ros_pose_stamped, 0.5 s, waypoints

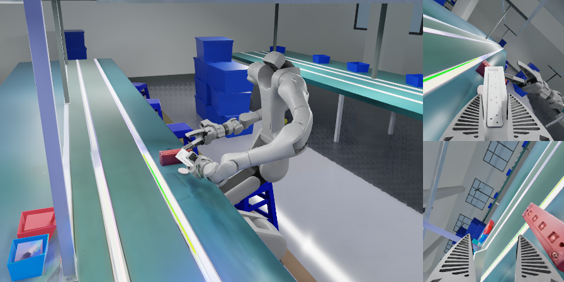R 399 -186 140, 96 28 -8, 7 -47 -88, 95. L 427 34 111, -1 -97 -25, -75 -16 65, 52. Camera 905 1630 832, -32 -88 -34, -94 34 0
right_pose: {position: {x: 0.3991, y: -0.1860, z: 0.1403}, orientation: {x: -0.678, y: 0.283, z: -0.527, w: 0.428}}
right_gripper: {position: 0.0947}
left_pose: {position: {x: 0.4270, y: 0.0338, z: 0.1113}, orientation: {x: 0.722, y: -0.327, z: 0.246, w: 0.559}}
left_gripper: {position: 0.0520}

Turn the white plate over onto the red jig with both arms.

right_pose: {position: {x: 0.4148, y: -0.1583, z: 0.1393}, orientation: {x: -0.575, y: 0.359, z: -0.498, w: 0.541}}
right_gripper: {position: 0.0895}
left_pose: {position: {x: 0.4475, y: -0.0333, z: 0.1337}, orientation: {x: 0.736, y: -0.112, z: 0.219, w: 0.630}}
left_gripper: {position: 0.0106}
